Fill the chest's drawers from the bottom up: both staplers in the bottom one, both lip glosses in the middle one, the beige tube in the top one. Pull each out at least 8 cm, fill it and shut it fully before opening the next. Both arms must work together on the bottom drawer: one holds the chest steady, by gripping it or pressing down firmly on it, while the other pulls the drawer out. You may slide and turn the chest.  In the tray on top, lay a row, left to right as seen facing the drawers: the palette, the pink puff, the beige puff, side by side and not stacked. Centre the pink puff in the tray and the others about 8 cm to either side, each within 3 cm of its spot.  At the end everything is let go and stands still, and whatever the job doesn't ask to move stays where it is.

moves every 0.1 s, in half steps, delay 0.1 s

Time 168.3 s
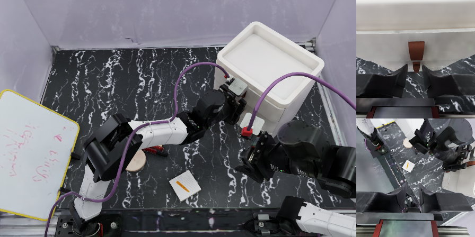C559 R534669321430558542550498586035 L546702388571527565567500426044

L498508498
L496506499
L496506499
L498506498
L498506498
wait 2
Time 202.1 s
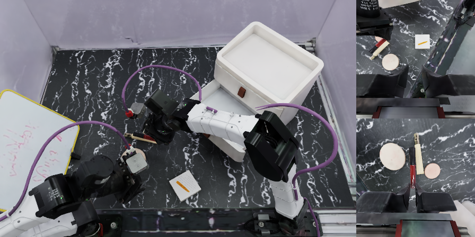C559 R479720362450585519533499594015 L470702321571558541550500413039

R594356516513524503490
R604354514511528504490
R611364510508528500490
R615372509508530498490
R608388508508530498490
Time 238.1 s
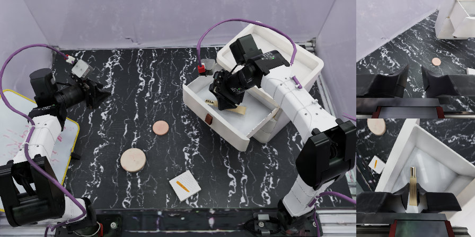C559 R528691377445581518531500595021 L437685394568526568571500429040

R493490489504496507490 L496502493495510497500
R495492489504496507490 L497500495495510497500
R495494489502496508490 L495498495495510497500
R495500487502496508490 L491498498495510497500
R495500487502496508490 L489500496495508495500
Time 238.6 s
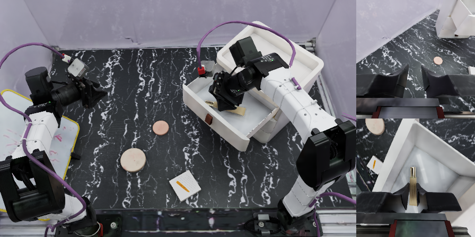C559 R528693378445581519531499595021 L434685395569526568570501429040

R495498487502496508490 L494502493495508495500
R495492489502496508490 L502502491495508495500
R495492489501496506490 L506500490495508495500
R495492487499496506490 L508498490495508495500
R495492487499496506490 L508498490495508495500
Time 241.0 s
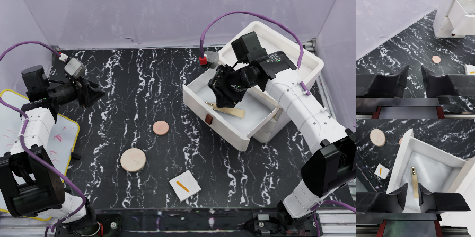C559 R527681376446579530548500588028 L433686394572526564567497426040

R496420474502564498483
R493434459502566498500
R489446441502568498500
R487446435506570499500
R489452441510574500500
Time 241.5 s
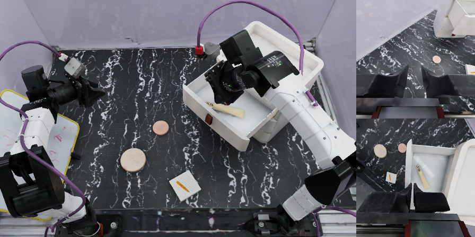C559 R523670367459580543571499570006 L433685394572526565567498426040

R491462451513576501500
R498482466515578503500
R503496475517578504500
R508522488522578505500
R513548495524578505500
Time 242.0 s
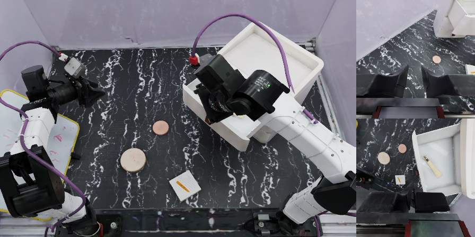C559 R517669354475580555590497544006 L433685394572526565567498426040

R513568505528576506500
R506570519533574509500
R502554528536564512500
R502536536536556514500
R515512550532544513500
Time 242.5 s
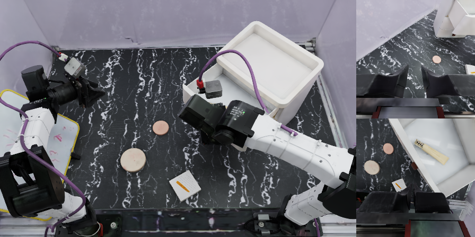C559 R520686350499577564599492511006 L433685394571526565568498426040

R527496557529532512500
R542484568525522509500
R556476576522516507500
R563474580519510504500
R563480580516504498500
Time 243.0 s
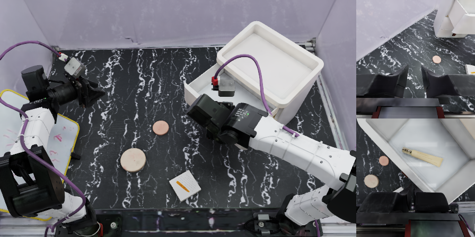C559 R526689357504572569600498495006 L433685394571526565568498426040

R542486560512500497500
R542488560509498496500
R545488562510496498500
R534488552510496498500
R546486559510500498500
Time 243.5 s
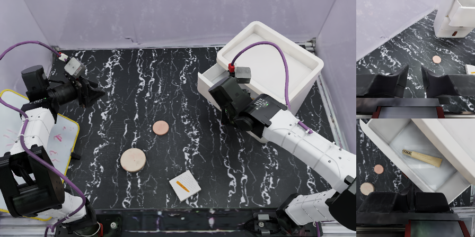C559 R537688368505571570600499494006 L433685394571526565568498426040

R542486558510498498500
R534488552510498498500
R537488553510500498500
R529490547510498498500
R521490540508498498500
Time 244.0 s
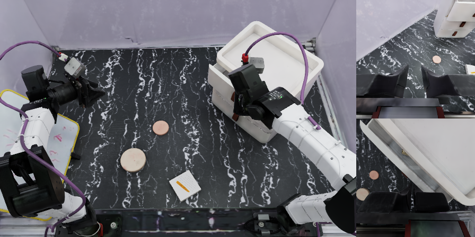C559 R545688375506570571600499493006 L433685394571526565568498426040

R521492538508500498500
R516492535507500496500
R511492530507500496500
R511494532507502496500
R511494532507502496500
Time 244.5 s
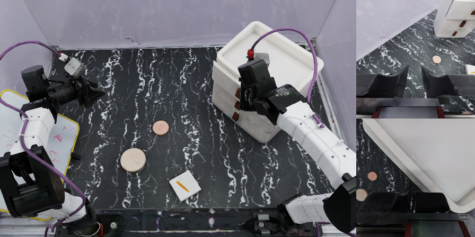C559 R549687378504570571600499496006 L433685394571526565568498426040

R512494534507504496500
R514494536507504496500
R514494536507504496500
R514494536508504498500
R509492533508504498500
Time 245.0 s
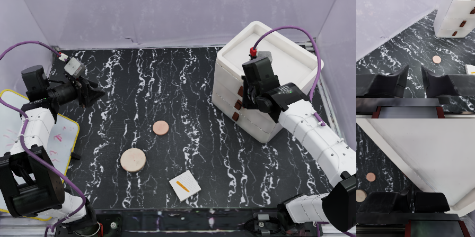C559 R551687380503570571600499496006 L433685394571526565568498426040

R507492531508504498500
R509492531509506496500
R509492531509508496500
R509492531509508496500
R511490530509508496500
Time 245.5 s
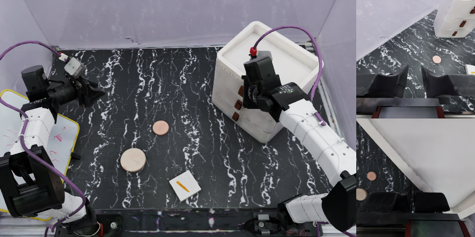C559 R551688380501571571600500498006 L433685394571526565568498426040

R511490530509508496500
R512490526509508496500
R513488522509510494500
R514488517507508496500
R514488515507508494500
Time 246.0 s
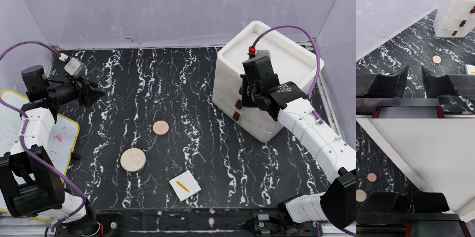C559 R550688382501570571600500498005 L433685394571526565568498426040

R513488513507508496500
R513488513505508497500
R513488511505508497500
R510488508505506497500
R510490506504504499500
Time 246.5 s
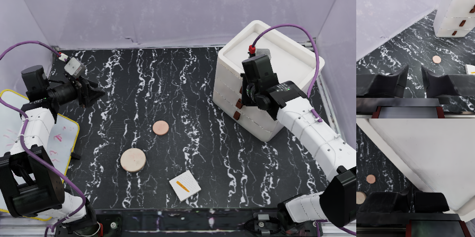C559 R551688383503569572600499497005 L433685394571526565568498426040

R507490503
R504490501
R502492502
R500492500
R498494498
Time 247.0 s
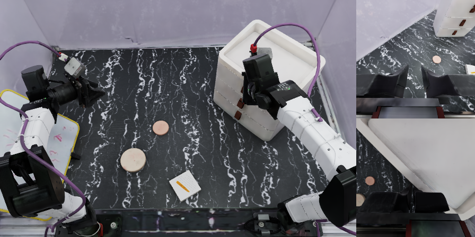C559 R552687384505568573600498495005 L433685394571526565568498426040

R498494498
R498496498
R498496498
R498496498
R497496497
R498496498
R497498497
R497498497
R497498497
R487498489
R477498479
R456502461502500500540
R436510445502500500540
R423524429500500500540
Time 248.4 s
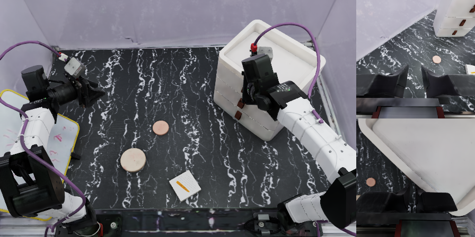C559 R550685383506566575600498493029 L433685394571526565568498426040

R423544423494500501540
R431564419490502500540
R436580414485502497528
R439586411485502495508
R439586409484502493500
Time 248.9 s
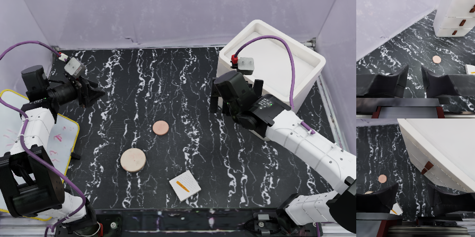C559 R535684374503560580600502494089 L433685394571526565568498426040

R459580425484502491500
R465588426483498489500
R468596423483494487500
R459604411482490486500
R464594422482488486500
